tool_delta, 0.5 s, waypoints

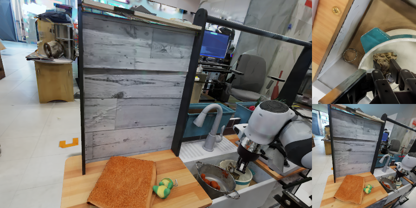R 419 464 521, 12 97 23, -55 25 -79, 23. Camera 525, 5 37 93, 99 -14 0

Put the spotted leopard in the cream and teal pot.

R500506503498497500477
